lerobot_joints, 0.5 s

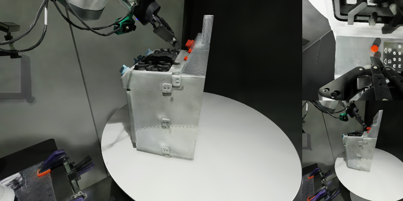R joints -34 -8 34 -127 -49 140 87, 614 -77 440, 42 -53 -73, 78 63 -1, 1. Camera 219 -443 524, 53 70 -48, 78 -62 -3
{"j1.pos": -33.9, "j2.pos": -7.7, "j3.pos": 34.2, "j4.pos": -126.5, "j5.pos": -48.8, "j6.pos": 139.6, "j7.pos": 86.9, "grip.pos": 2}

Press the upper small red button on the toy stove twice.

{"j1.pos": -34.9, "j2.pos": -2.7, "j3.pos": 34.2, "j4.pos": -123.4, "j5.pos": -52.1, "j6.pos": 140.1, "j7.pos": 88.4, "grip.pos": 1}
